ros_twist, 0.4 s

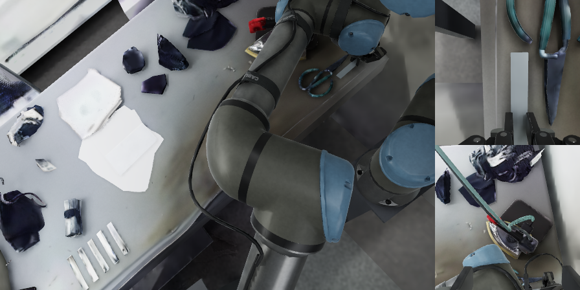R 374 -373 428, 48 -2 -88, -2 -100 2, 88. L 298 -491 33, 0 1 -100, 100 7 0, 16. Camera -1 -1 864, 39 -2 -92, -56 -80 -22

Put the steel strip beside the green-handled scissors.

right_twist: {linear: {x: 0.000, y: 0.000, z: 0.000}, angular: {x: 0.00, y: 0.00, z: 0.00}}
right_gripper: {position: 0.088}
left_twist: {linear: {x: 0.001, y: 0.006, z: -0.033}, angular: {x: 0.00, y: 0.00, z: 0.00}}
left_gripper: {position: 0.000}
